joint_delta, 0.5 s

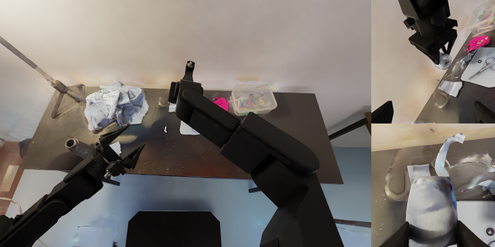R joints -60 16 69 -75 -78 -56 48, 596 -73 114, 48 14 -87, -8 -98 -20, 39. L joints 14 -35 -42 115 -7 -4 -16, 404 64 188, 76 -64 -9, -52 -52 -68, 71. Camera 229 -97 659, 43 2 -90, 1 -100 -2

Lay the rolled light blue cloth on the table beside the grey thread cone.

R455542573467546659593496 L500500500500500500500499
